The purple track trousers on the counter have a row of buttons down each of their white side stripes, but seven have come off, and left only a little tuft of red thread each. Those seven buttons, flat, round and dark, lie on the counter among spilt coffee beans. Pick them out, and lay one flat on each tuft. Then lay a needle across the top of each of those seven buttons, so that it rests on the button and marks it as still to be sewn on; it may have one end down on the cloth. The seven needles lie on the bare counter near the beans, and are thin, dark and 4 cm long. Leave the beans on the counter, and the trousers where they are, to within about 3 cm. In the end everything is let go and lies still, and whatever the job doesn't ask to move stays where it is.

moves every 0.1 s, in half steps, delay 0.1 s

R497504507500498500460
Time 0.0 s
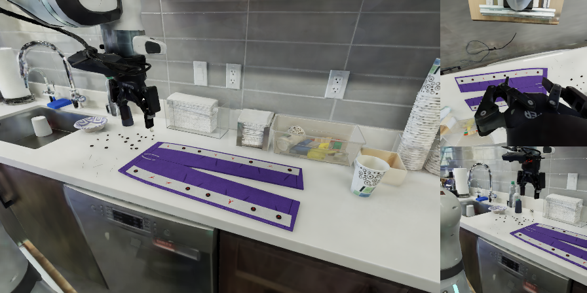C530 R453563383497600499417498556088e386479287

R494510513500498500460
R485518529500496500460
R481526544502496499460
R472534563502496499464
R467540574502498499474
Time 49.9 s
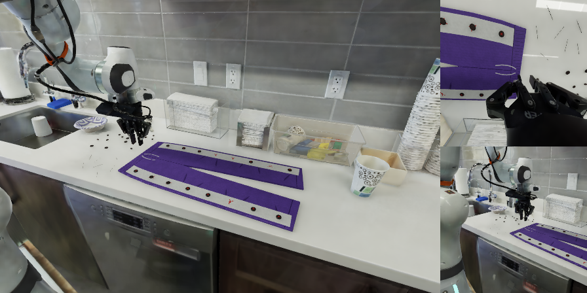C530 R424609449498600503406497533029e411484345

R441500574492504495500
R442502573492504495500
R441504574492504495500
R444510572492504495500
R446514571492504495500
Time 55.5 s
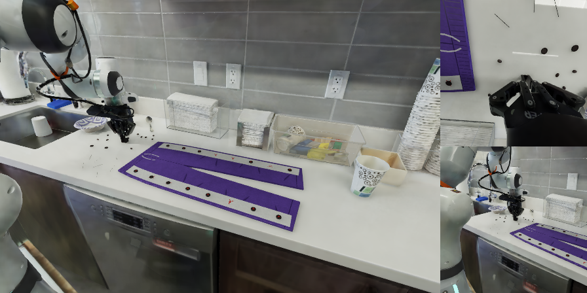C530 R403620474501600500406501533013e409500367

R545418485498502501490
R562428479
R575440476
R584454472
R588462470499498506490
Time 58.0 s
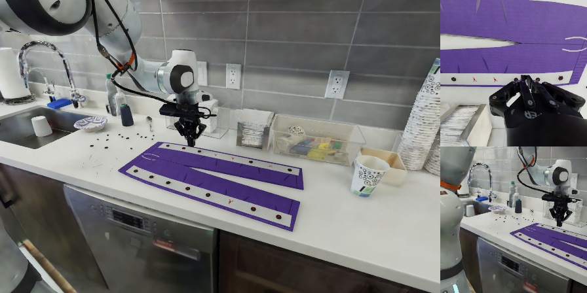C530 R484611445503600497409504541013e429494353

R587500506504496507490
R579506508504496507490
R557502515504496507490
R550502518504496507490
R544500519506496506490
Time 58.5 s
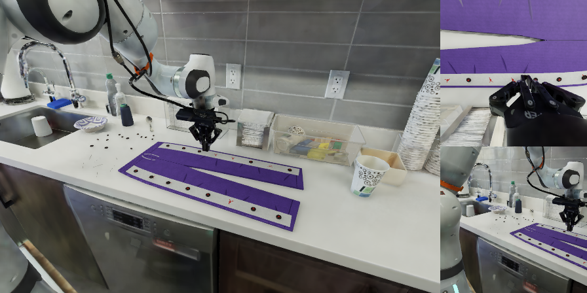C530 R496615441502600497409504542013e434497353

R540498522506494506490
R539498520506494506490
R536498522506496506490
R532498524506496506490
R528494525506496506490
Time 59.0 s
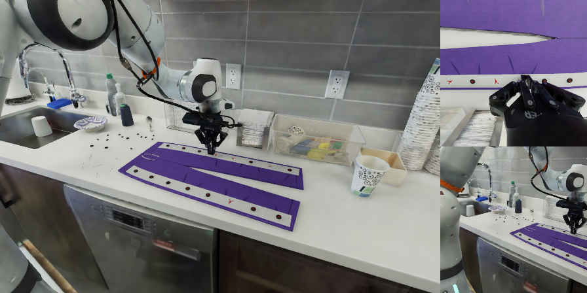C530 R501618440502600496409503542013e437499354

R526494526508496505490
R525494527508496505490
R522494526508496505490
R520494527508494505490
R518492529508494505490
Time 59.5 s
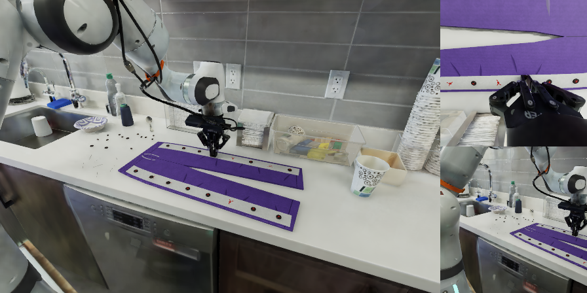C530 R502620439501600496410503543013e438500355

R518490529508494505490
R517490530508494505490
R516490528508496505490
R516490528508496505490
R516490528508496505490
R516490525507496503490
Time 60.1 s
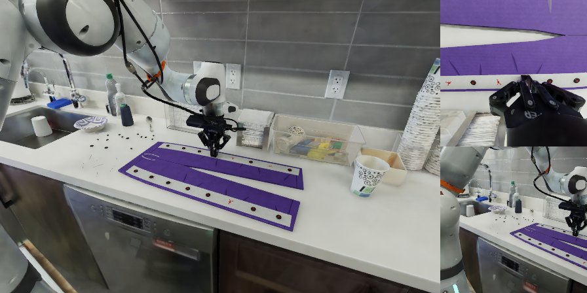C530 R503620440501600497409502542013e439501355

R510492520504496502490
R503492512
R494494506
R493496500
R492496495
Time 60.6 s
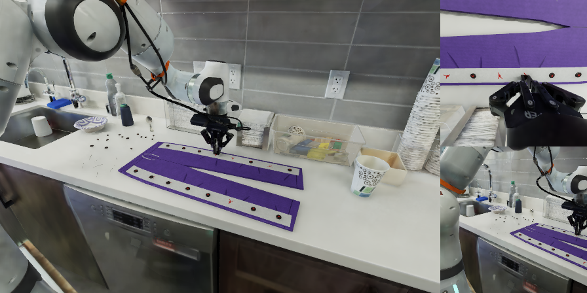C530 R505619444500600500409500541013e440503356

R496498493
R497498495
R498498494
R498498497
R498498497
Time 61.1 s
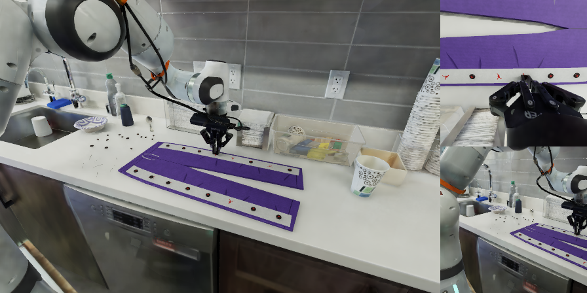C530 R505619443499600499409500541013e440503356

R499498498
R499498498
R499498498
R499498498
R499498498
R499498498
R499498498
R499498498500500500516
R499498498500500500516
R498498497500500500516
R498498497500500500508
hold
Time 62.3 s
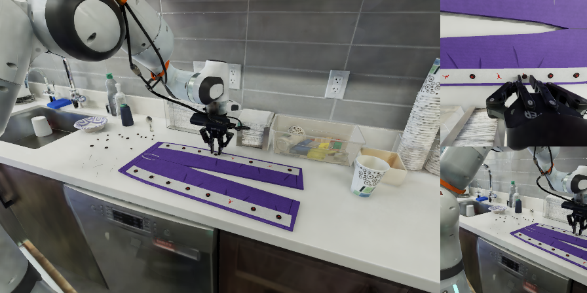C530 R505619443499600499409500540029e440503356

hold
hold
hold
hold
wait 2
R503488501
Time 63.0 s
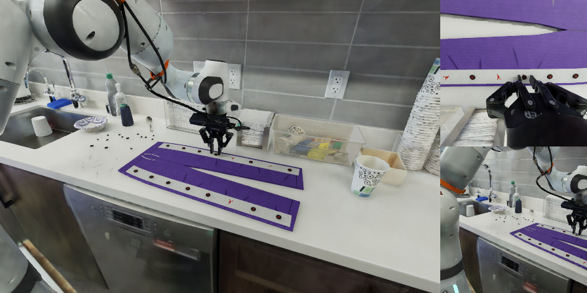C530 R505618443499600499409500541029e440502355

R503476501
R496462505502496499500
R488454508500492500500
R473456510500486500500
R462460515500482500500
R448472519499480498500
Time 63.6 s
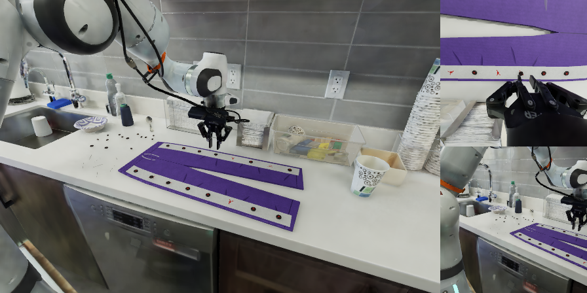C530 R502611445499600500407499537029e438499354

R436482522499480498500
R425490524496478498500
R419496526496478498500
R419498529498478497500
R420500528498478497500
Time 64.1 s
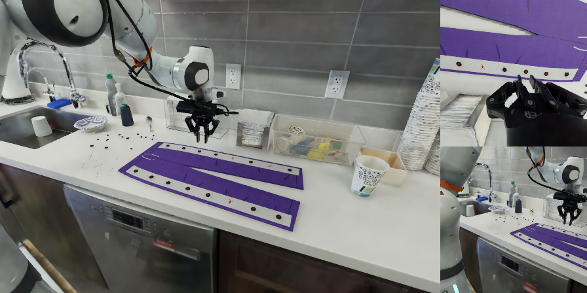C530 R487609450498600500403498526029e433497354

R423500528498478497500
R424500530500480496500
R424500533500480496500
R424502533501480494500
R425502534501480494500
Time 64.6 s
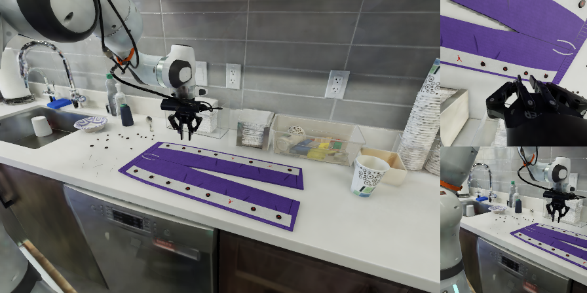C530 R469608456497600499401497513029e428495355

R426502536501480494500
R427502538501480494500
R428504539503480493500
R425504539503480493500
R426504541503480493500
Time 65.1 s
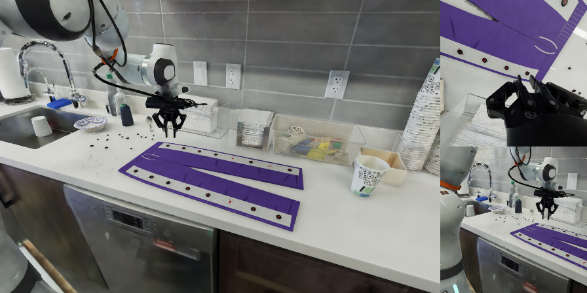C530 R454608461497600499400497501029e424495356

R427504542503480493500
R426504543503482493500
R427506545502482496500
R426506548502482496500
R428506551502482496500
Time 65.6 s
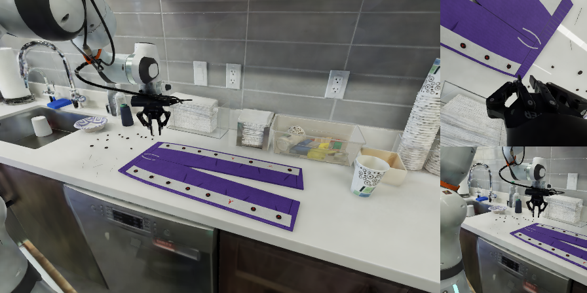C530 R438608466498600499401498489029e420495358

R429508556502482496500
R428510558502482496500
R426512559501482497500
R426516559501482497500
R425518558501482497500
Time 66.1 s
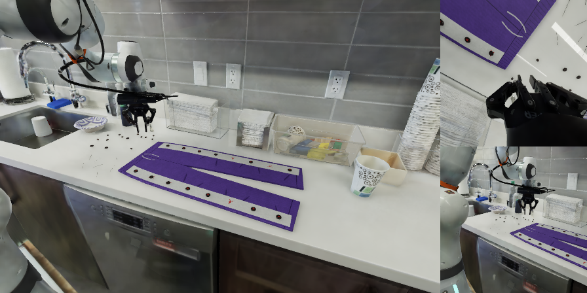C530 R422607472499600500403499477029e416496361

R430524557500482496500
R431528556498482497500
R439534553498484497500
R445540552499484498500
R459542548501482497500
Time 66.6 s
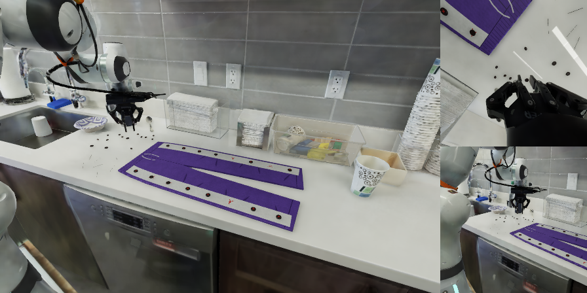C530 R407610478499600500406499467029e413500366

R468542542501480497500
R480540539501482497500
R488536536501484497500
R496534534501490497500
R501530531502492499500
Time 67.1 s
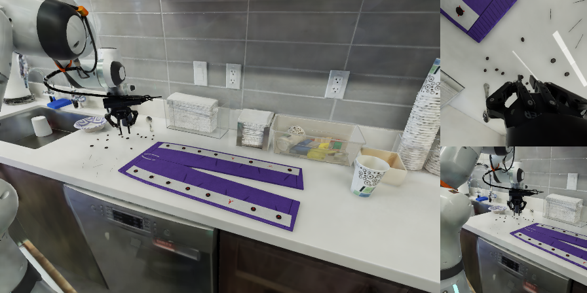C530 R402614480499600499409499458029e412503369

R501528528
R503526527
R503526527
R504526528
R504526528
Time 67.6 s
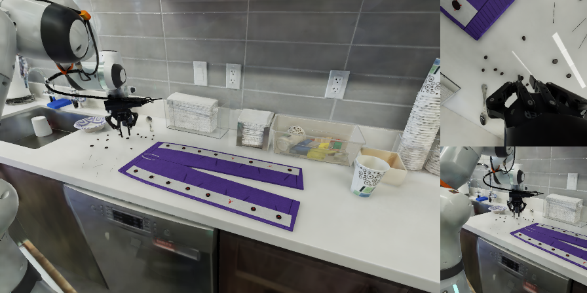C530 R402617480499600498410498457029e412505370

R502526529
R502526529
R503526531
R503526531
R503526531
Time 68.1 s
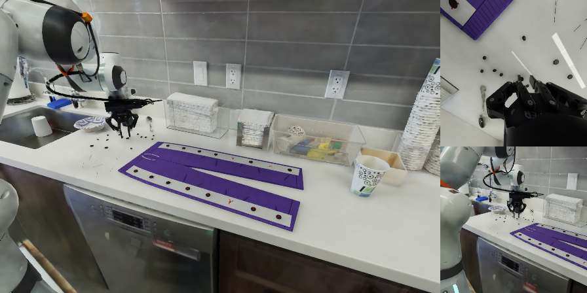C530 R402618480499600498410498457029e412506371

R504526528
R505524526505498497500
R504524521505498497500
R503524519
R503522519
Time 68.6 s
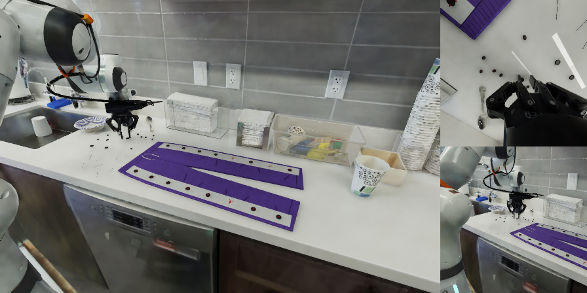C530 R402619480499600498410498457029e412506371

R503522519
R503520519
R503520519
R504518517
R503512512
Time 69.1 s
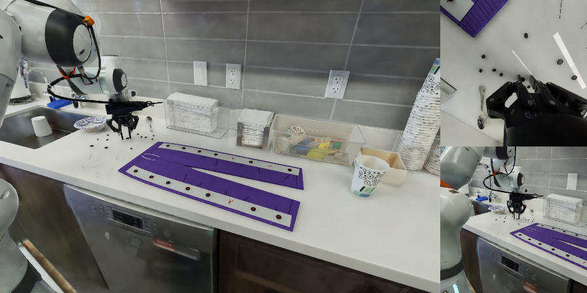C530 R402621481499600499410499456029e412507372

R504506509
R503504508
R504504507
R502504503
R501504502
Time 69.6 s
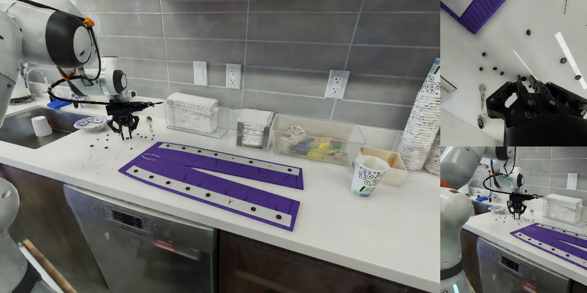C530 R402621482500600500410500456029e412508372

R502504499
R501504497
R501504497
R501504497
R501504497
R501504497
R501504497
R501504497
R501504497498502501471
R501504497498502501471
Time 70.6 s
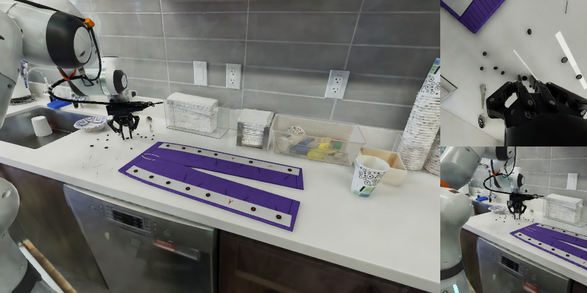C530 R402621483500600500410500456027e412508373

R501504497498502501473
R501500494497502499484
R501498494497502499487
R501498494497502499487
R501498494497502499487
R501498494
R501498494
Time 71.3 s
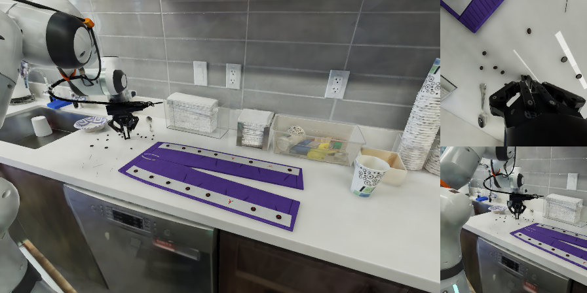C530 R402621483500600500410500456013e412508373

R501498494
R501498494
R501482494
R501466494
R506446494500504500490
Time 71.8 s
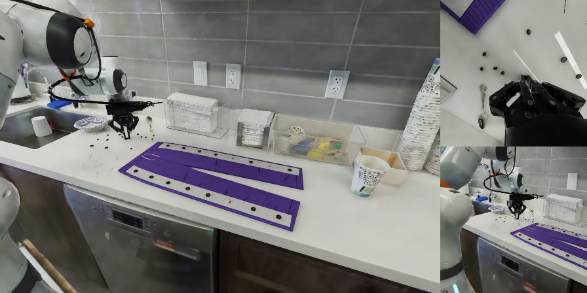C530 R403621482501600499410500457013e412508372

R510426493503508501490
R523420488503512501490
R535418480504514502490
R550430470502516503490
R562442460502516503490
